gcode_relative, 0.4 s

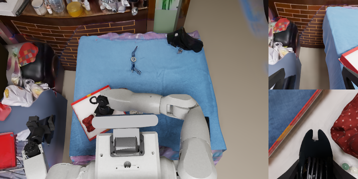R 392 158 32, -28 12 -95, 36 93 1, 43. L 382 482 160, 93 0 -37, 0 -100 0, 89. Camera -35 -30 1343, 43 0 -90, -5 -100 -2

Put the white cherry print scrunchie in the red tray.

T1 G91 G1 X0.5 Y0.7 Z0.2 A-0.1 B-0.3 C0.0 S60.6
